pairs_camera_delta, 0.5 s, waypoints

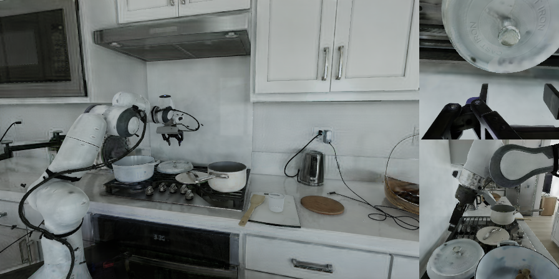R -233 33 1446, 8 83 55, -98 -2 17, 65. Camera 476, -1 -99 -16

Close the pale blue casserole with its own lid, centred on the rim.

position x=-1 y=+116 z=+19 rotation rx=+0.0 ry=+0.5 rz=+0.1 grip=-5
